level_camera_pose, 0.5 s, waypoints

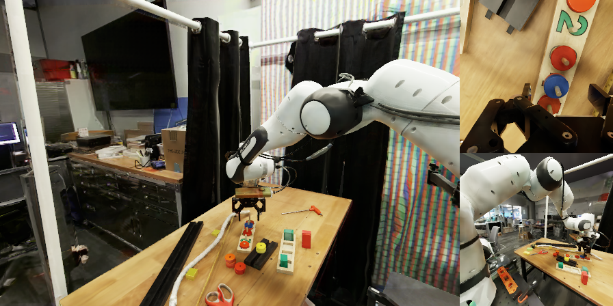R 59 501 871, -2 100 -1, -100 -2 0, 71. Camera 561, -1 22 97, 100 5 0
R515625468498600499400498500071

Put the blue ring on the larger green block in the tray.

R514630470500600500400500503072
